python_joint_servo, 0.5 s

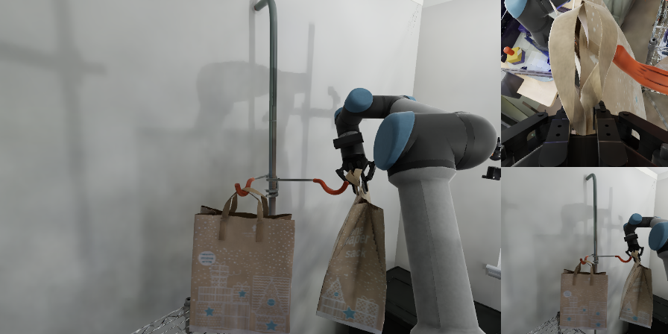R joints -225 -61 49 -41 -93 -152, 457 -278 370, -46 39 -80, 87 39 -31, 16. Camera 44 609 596, 71 -68 -17, -69 -72 1
arm.servo_j([-3.921, -1.066, 0.861, -0.720, -1.615, -2.659])
arm.gripper.move(0.016)

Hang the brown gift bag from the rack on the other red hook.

arm.servo_j([-3.887, -0.997, 0.795, -0.722, -1.599, -2.638])
arm.gripper.move(0.000)
